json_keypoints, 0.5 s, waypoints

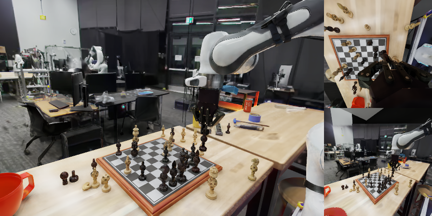R 376 -70 177, -1 0 -100, -100 2 1, 12. Camera 28 472 418, 72 -65 -25, -66 -75 5
{"arm": {"points": [377.4, -70.6, 297.4, 392.2, -70.6, 177.3, 360.6, -70.1, 177.5]}}

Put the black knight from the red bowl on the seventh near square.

{"arm": {"points": [378.1, -71.4, 240.6, 387.3, -71.9, 120.5, 367.0, -71.8, 120.7]}}
